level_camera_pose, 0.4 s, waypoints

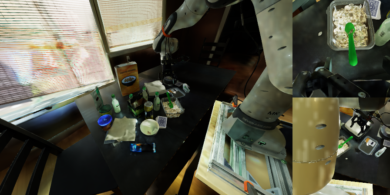R 161 390 673, 6 79 -61, -100 1 -8, 88. Camera 551, -3 61 79, 100 5 0
R540597418506579439400501492088

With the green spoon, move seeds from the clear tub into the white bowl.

R540597417506579439400502492088
